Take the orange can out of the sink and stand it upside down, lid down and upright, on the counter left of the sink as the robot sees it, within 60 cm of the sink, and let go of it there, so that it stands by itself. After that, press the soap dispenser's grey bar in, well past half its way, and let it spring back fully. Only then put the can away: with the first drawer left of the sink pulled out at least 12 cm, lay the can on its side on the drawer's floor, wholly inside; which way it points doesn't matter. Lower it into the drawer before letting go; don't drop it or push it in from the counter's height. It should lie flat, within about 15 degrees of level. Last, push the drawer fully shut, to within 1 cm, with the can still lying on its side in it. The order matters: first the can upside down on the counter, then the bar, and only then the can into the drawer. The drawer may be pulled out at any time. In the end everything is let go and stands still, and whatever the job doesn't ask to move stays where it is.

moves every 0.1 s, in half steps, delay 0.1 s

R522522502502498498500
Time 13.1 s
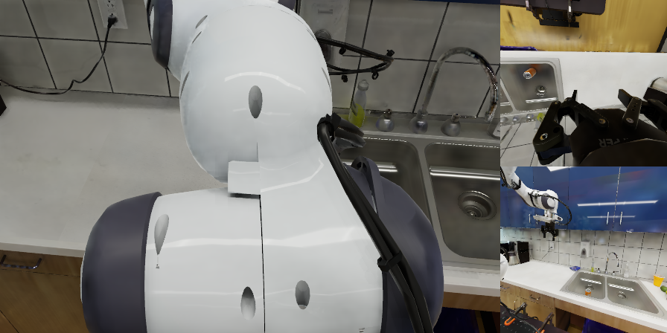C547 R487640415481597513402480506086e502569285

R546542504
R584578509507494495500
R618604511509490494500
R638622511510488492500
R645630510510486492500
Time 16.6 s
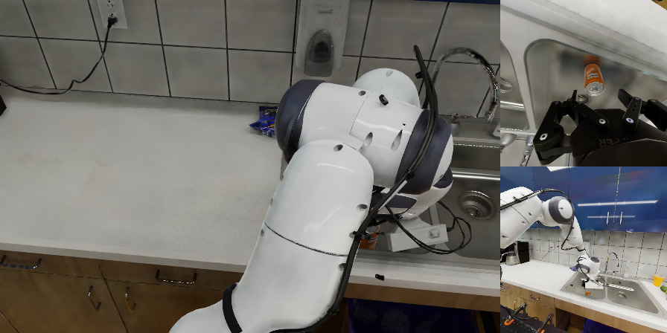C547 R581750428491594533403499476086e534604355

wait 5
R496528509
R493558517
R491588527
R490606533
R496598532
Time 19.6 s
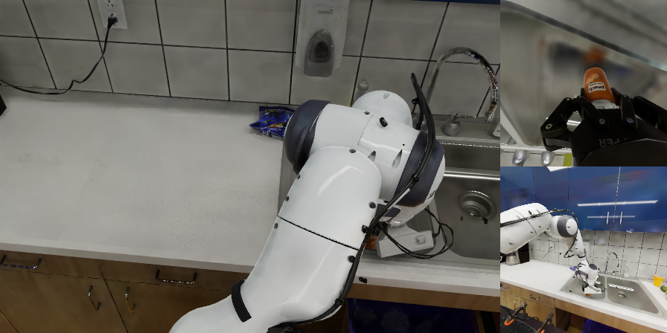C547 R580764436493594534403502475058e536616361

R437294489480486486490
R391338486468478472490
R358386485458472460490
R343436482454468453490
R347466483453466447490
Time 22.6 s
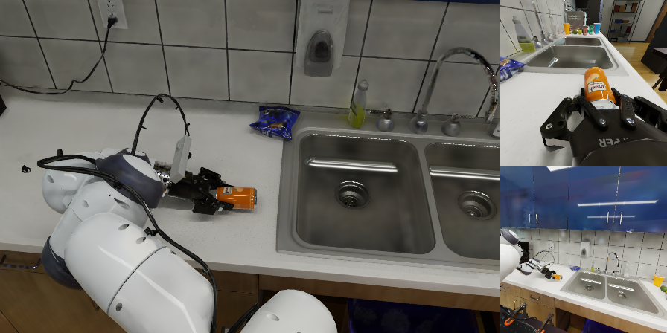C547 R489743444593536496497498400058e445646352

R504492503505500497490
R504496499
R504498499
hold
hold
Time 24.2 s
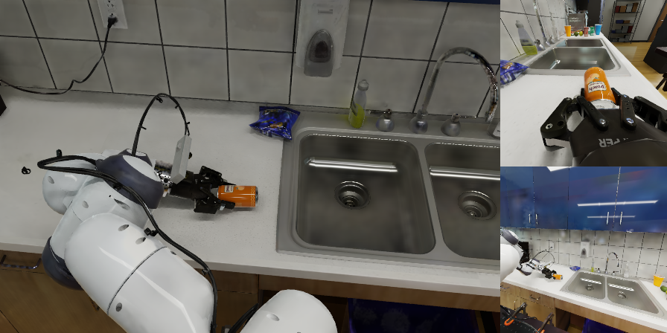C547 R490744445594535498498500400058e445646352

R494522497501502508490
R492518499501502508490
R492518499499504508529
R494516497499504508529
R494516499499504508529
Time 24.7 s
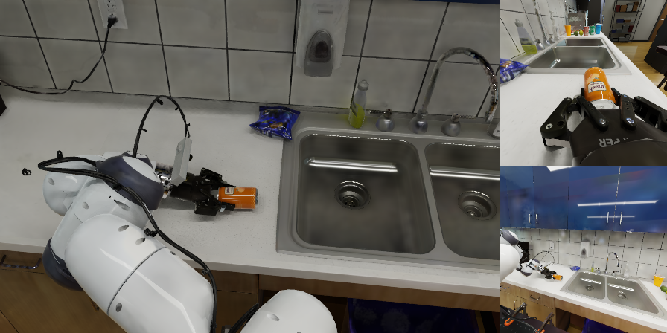C547 R490745445594535498498500400061e445647352

R494514499499502506521
R496512501499502506512
R496510501
R498506502
hold
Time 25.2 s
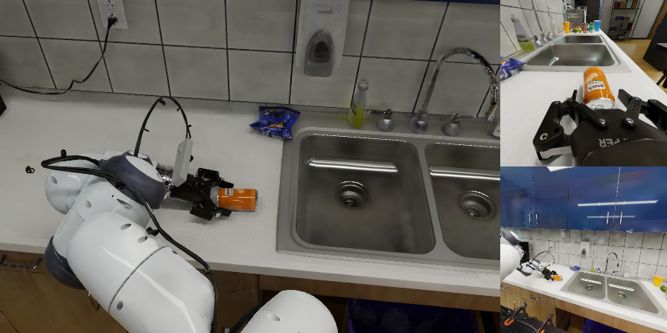C547 R490747444593537497497500400086e445647353

hold
hold
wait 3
R500498498499500514500
R502500498501500527500
R507500495501500551500
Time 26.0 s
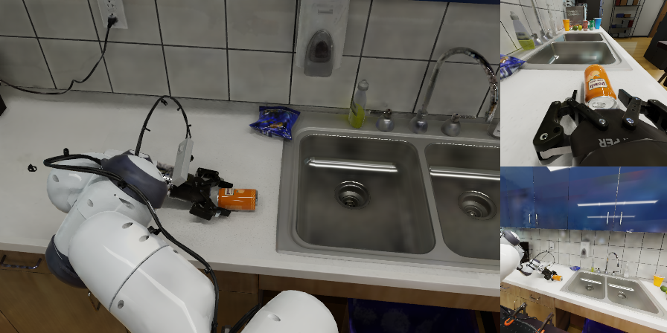C547 R489748446591540498497501400086e447645354

R512494488500502567500
R514490478498502581500
R514486470495502586500
R509488463494500590500
R505490458496498591500
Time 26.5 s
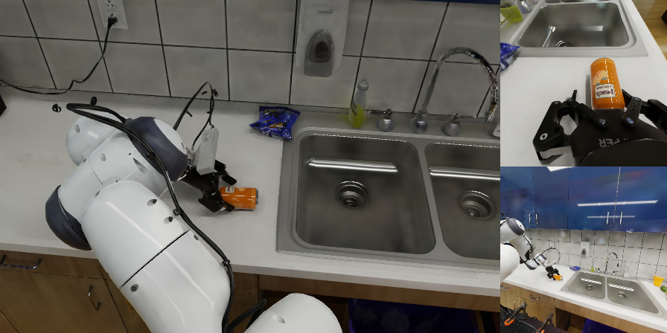C547 R490749450567574500496503400086e456626357

R504492458496496589500
R504492458499496587500
R503492462499494587500
R504494464501494586500
R506496469501492586500
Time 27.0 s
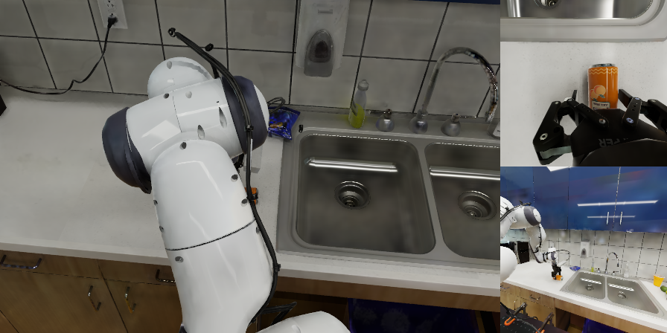C547 R491749448516599500493501400086e483607361

R506498469503492584500
R503502472502492578500
R501508474503492574500
R495514473502492559500
R487522473499492549500
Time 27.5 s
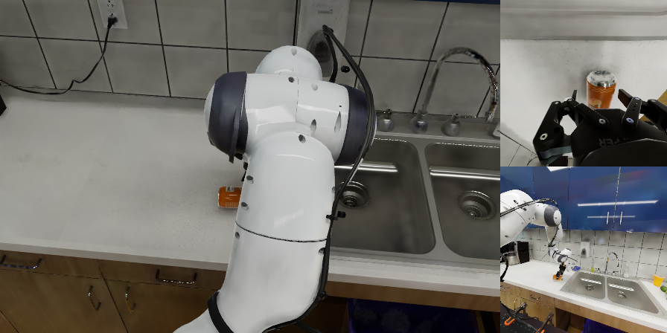C547 R494745447466594503493501400086e514603361

R480528478499492530500
R475528483499492518500
R474528487498492510500
R476526486497492508500
R482526485497492506500
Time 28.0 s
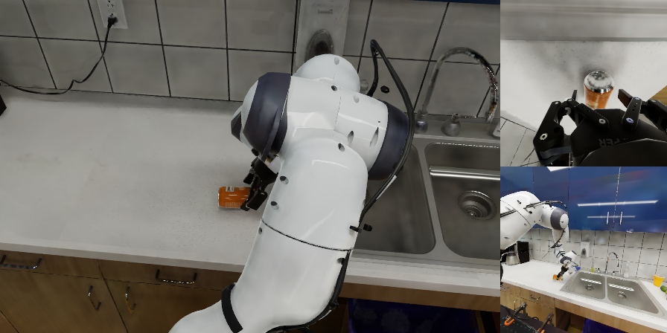C547 R493745446452588505493501400086e524605360

R489528484497494506500
R492526486497494504500
R496520491
R499510496
hold
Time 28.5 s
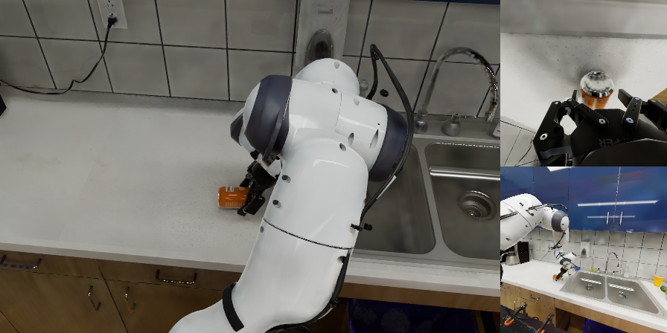C547 R491748444450586502496500400086e525607361

R504496501
R504496499
R502496498
R501498496
R499498496
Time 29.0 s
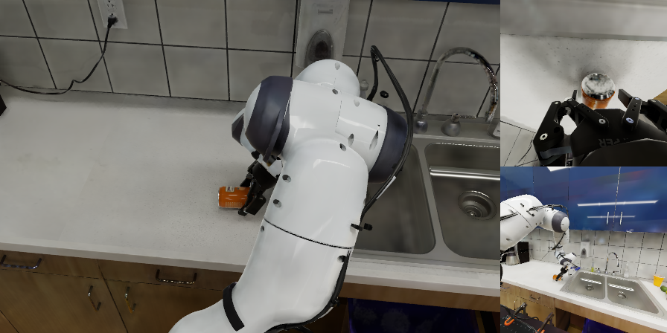C547 R492748445450586502496500400086e525608362

R499496496
R500496498
R502496498
R502496498
R502496498
R501496496
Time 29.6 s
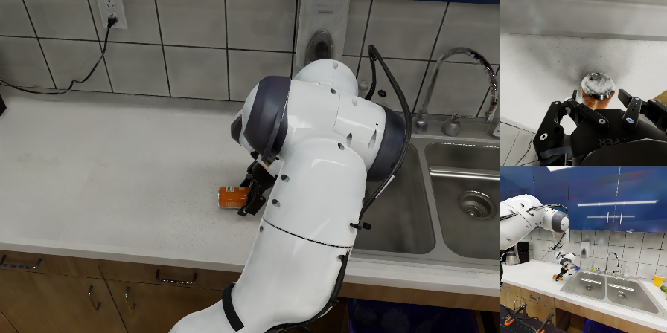C547 R492748445450587502497500400086e525608362

R501498496
R499498496
R499500494
R499500494
R499500494498502500460
R501500496498502500460
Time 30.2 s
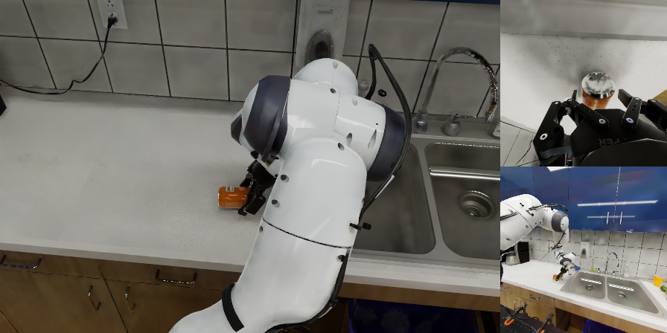C547 R492748445450587502497500400085e524607362

R500500498498502500460
R500500500500502500460
R500500500500502500460
R500500500500502500460
R500500500500500500460
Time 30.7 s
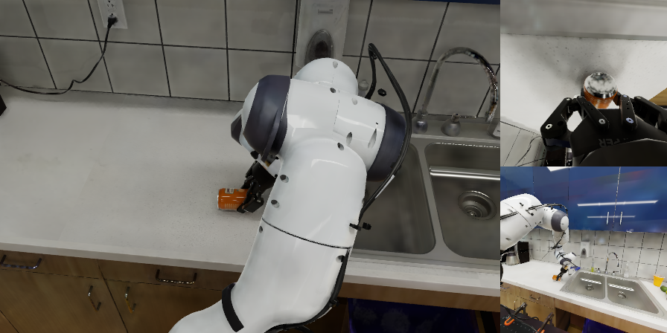C547 R492748444450587502496500400057e524607361

R500500500500500500460
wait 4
R500484500500500488490
R502466500498500475490
R504442503499498451490
R503420505500498433490
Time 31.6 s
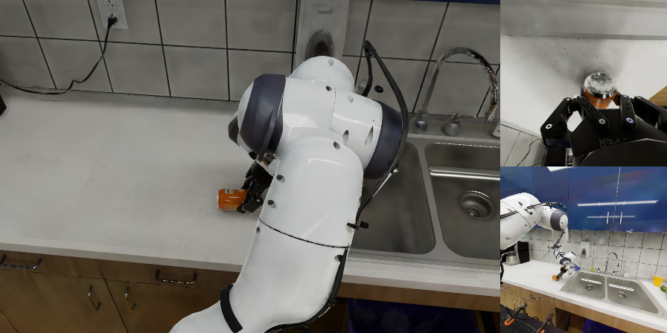C547 R492747444455589501496498400057e521605361

R499418506502496421490
R497426504505496418490
R502444502505498418490
R510462502505498418490
R516476503502498419490
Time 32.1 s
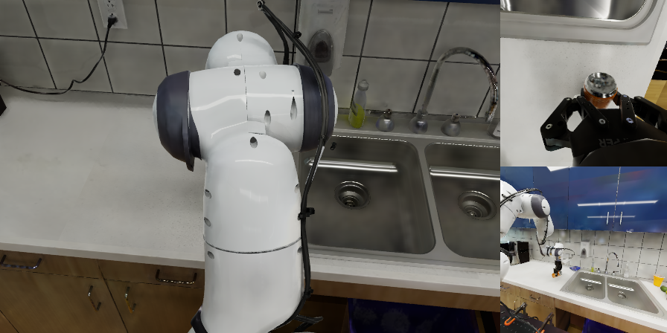C547 R491735444501600499497499400057e497595355

R517482505502498419490
R518484513503496417490
R516490525503496417490
R512494535501496415490
R511498541501494413490
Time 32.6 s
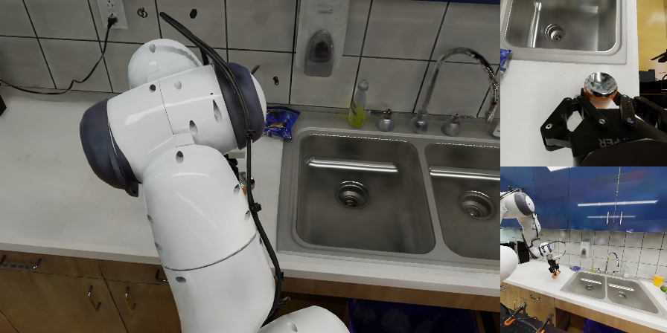C547 R493731439549587498497499400057e476597351

R510504545503494415490
R508506546505492418490
R506520546503494438490
R504532545504494454490
R504526545503494472490
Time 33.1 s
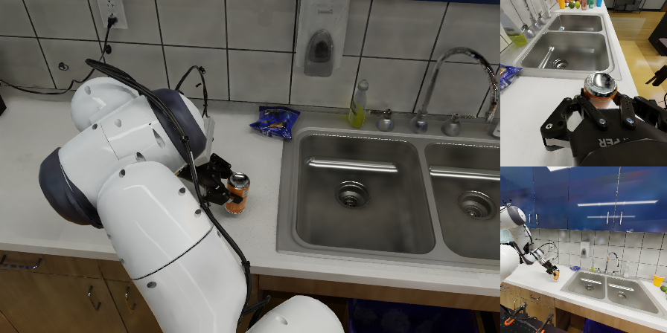C547 R494732439581559497498498400057e460611352

R507514542504494480490
R503500537502496486490
R500494533504496489490
R497494528504496491490
R497498526501496492490
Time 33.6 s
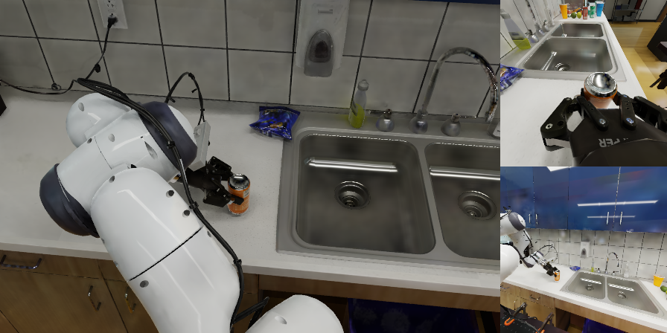C547 R495734441585553498498499400057e456619354

R498502520501496492490
R499504514501496494490
R501504508
hold
hold
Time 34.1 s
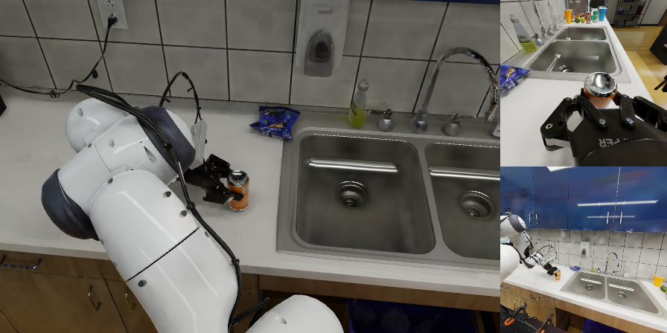C547 R495735444587550501501500400057e456621355

R498496498
R500496498
R501496496
R501498496
R499498496
R499498496
R499498496
R499498496
R499510496
R499520496
R499526496
R499532496
R499532496
R498528498
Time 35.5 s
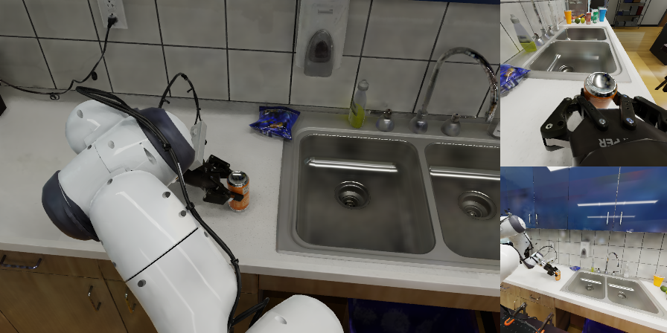C547 R495735444587549501501500400057e455622355

R498524502
R497520504
R497518504499500504529
R499514506499500504529
R499510506499500504529
